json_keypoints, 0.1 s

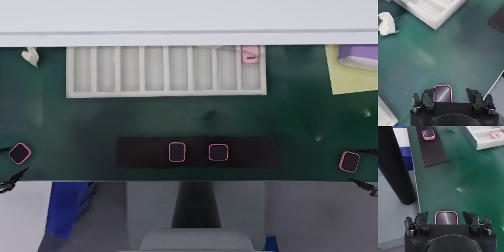R 155 -398 50, 15 60 -78, 97 -25 0, 72. L 174 451 56, 30 -36 -88, -77 -64 0, 67. Camera 301 -2 967, -5 2 -100, -1 -100 -2
{"right": {"points": [136.5, -470.1, 144.3, 110.3, -386.8, 50.2, 199.2, -409.2, 50.2]}, "left": {"points": [137.6, 494.4, 162.1, 140.8, 423.2, 56.3, 207.5, 478.7, 56.5]}}

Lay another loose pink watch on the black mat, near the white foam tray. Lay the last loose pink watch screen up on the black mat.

{"right": {"points": [135.7, -477.4, 144.3, 109.2, -394.1, 50.0, 198.9, -417.1, 49.9]}, "left": {"points": [136.2, 500.0, 161.3, 140.0, 428.7, 55.6, 206.2, 484.9, 55.8]}}
